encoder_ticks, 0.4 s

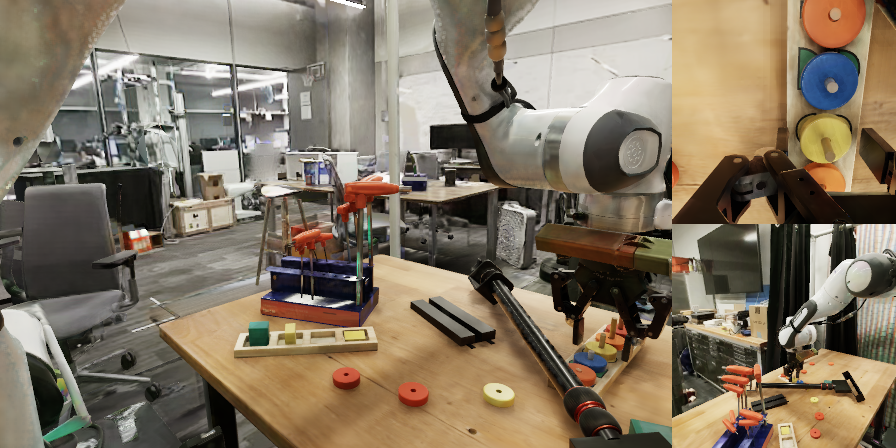R joints -14 36 0 -100 0 137 -14, 651 -156 26, 0 0 -100, 2 100 0, 50. Camera 50 -299 315, 64 74 -21, 75 -66 -3
1893,2462,2048,912,2052,3608,1894,50

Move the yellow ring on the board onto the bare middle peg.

1893,2425,2048,911,2052,3572,1894,53
